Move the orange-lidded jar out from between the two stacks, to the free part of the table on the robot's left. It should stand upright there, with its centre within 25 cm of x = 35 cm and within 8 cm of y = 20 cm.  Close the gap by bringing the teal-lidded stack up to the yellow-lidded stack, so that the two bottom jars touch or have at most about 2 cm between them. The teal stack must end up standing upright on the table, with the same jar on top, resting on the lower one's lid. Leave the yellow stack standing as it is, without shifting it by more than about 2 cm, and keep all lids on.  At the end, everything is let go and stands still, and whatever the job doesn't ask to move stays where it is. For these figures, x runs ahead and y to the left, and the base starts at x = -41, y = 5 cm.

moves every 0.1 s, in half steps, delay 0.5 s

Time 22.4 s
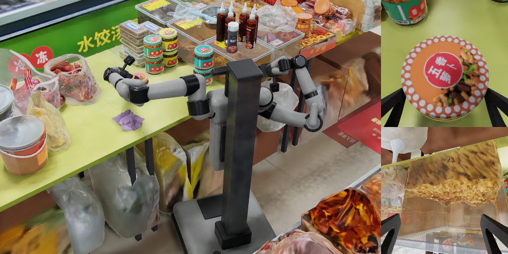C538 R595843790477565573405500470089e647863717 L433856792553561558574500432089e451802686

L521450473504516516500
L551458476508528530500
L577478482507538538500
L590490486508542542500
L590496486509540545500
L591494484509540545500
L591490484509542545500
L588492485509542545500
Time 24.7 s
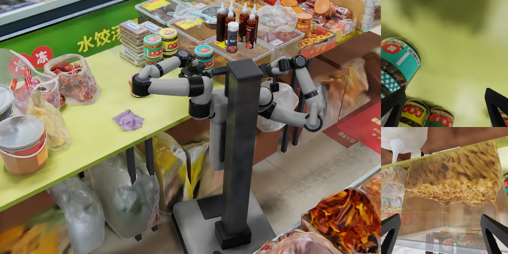C538 R595843790477565573405500470089e647863717 L509853790495592538427523435089e454797700

L536498518505516516500
L526496512505512510500
L511498505503506505500
L503498503e510488501
Le509488499
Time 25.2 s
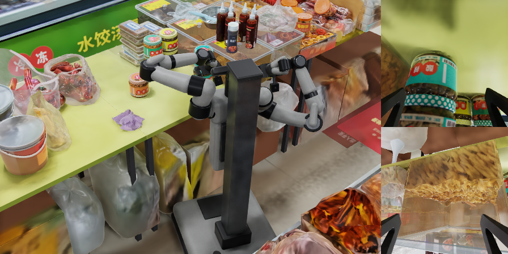C538 R595843790477565573405500470089e647863717 L526855800481586547409503458089e461795722

hold
L506500500
L504500499
hold
hold
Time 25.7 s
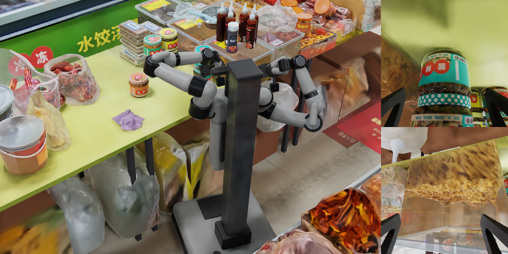C538 R595843790477565573405500470089e647863717 L528854802480585549408501461089e464793725

hold
L499506504500500500473
L498512508500500500473
L493526517500500500484
L490536526
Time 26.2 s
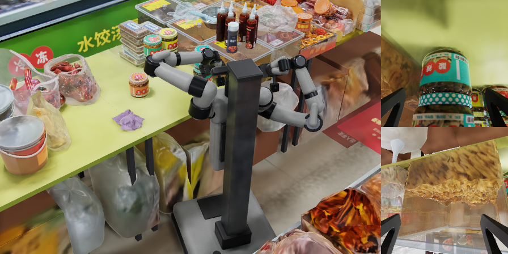C538 R595843790477565573405500470089e647863717 L528854802480585549408501462089e465793725

L487546529e506512523
L489544530e507512523
L489528528
L492516527
L488506526
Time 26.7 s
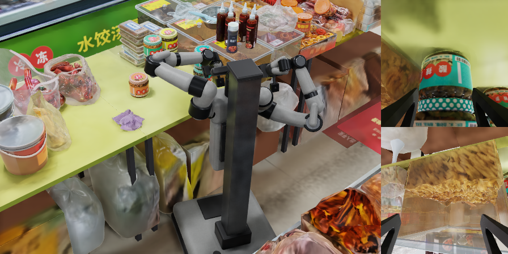C538 R595843790477565573405500470089e647863717 L527859804480585549408500462061e465794727

L487504523500498500500
L475498532500494500500
L459498544502490501500
L447498555502488501500
L444496560502486501500
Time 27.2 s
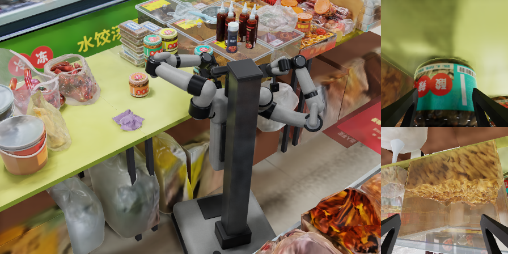C538 R595843790477565573405500470089e647863717 L524866811480585549408501462061e466797731

L444494560502486501500
L447494557502488501500
L441494563504486501500
L436492566504484501500
L438490565506484502500
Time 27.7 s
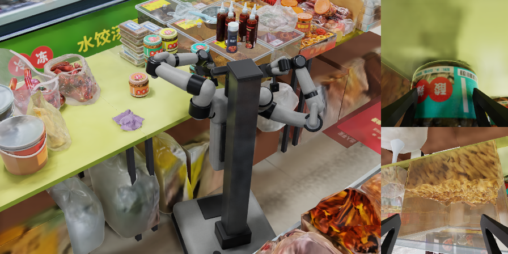C538 R595843790477565573405500470089e647863717 L517868820478586547410500457061e466800734

L446488559506486502500
L459488546504492501500
L468492534502494501500
L482496524
L486496517
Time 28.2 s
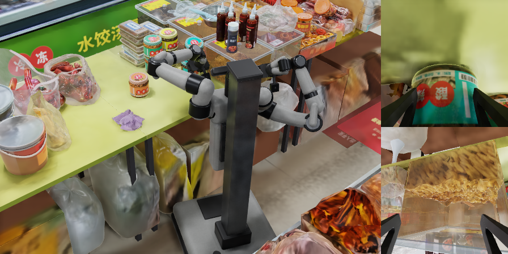C538 R595843790477565573405500470089e647863717 L504868834473586543414500448062e467803739

L491496510
L492496506
L492496506
L492496506
L492496506
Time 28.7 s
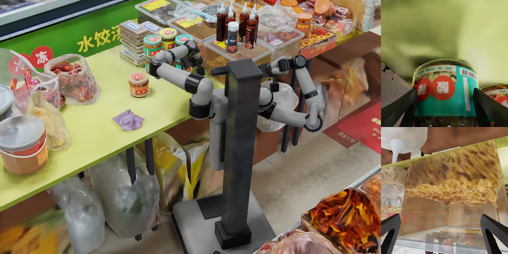C538 R595843790477565573405500470089e647863717 L499867840472586543416500445062e468805742

L494496505
L494496505
L495496503
L496496501
hold
hold
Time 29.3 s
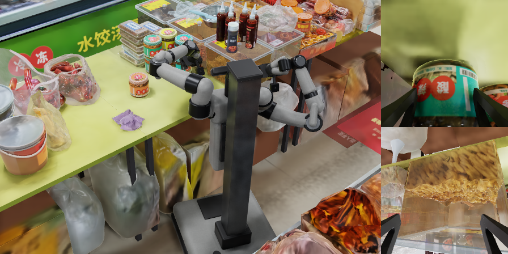C538 R595843790477565573405500470089e647863717 L498867840472585544416500445062e468805742

L506496494500500500528
L510494486500500500528
L520490462500502500517
L526484443
L511480418498508499500
L490474403498514499500
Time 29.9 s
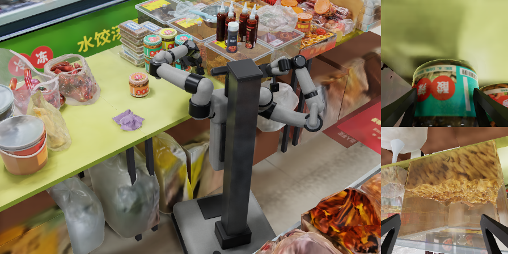C538 R595843790477565573405500470089e647863717 L498867841471585544416500445073e467805741

L467470396498518499500
L458470397498520499500
L459476408498518499500
L464478420498514499500
L475482438500512500500
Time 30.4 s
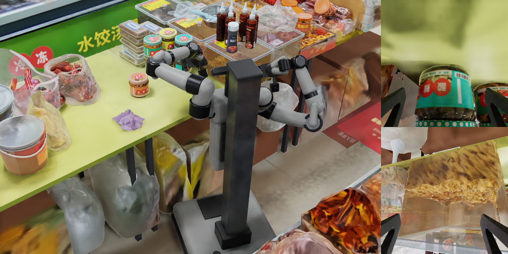C538 R595843789477565573404500470089e647863716 L502862827474584547413501451089e464800731

L480486450500510500500
L488494463498508499500
L494498473
L503502484
L505504489
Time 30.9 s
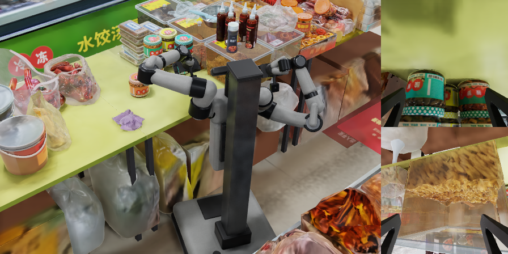C538 R595843789477565573404500470089e647863716 L494856807482584550406501465089e458793709

L507504492
L507504492
L507504492
L507504492
L504502493
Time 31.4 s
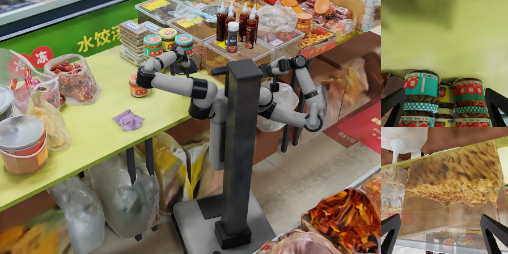C538 R595843789477565573404500470089e647863716 L491854802483584551406501467089e458792701

L503500497
hold
hold
hold
hold
hold
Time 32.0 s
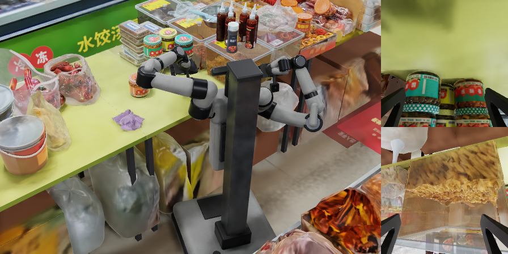C538 R595843789477565573404500470089e647863716 L492855802483585551405501468089e458792701

hold
hold
hold
hold
hold
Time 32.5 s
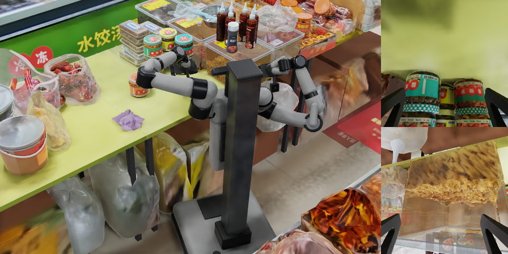C538 R595843789477565573404500470089e647863716 L492855802483585551405501468089e458792701

hold
hold
hold
hold
hold
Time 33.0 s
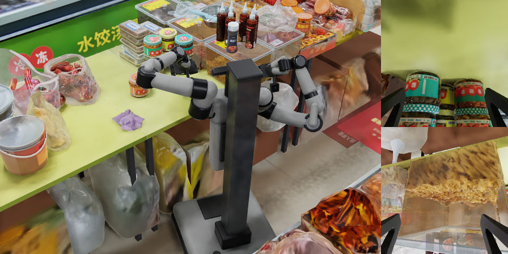C538 R595843789477565573404500470089e647863716 L492855802484585551405501468089e458792701

done
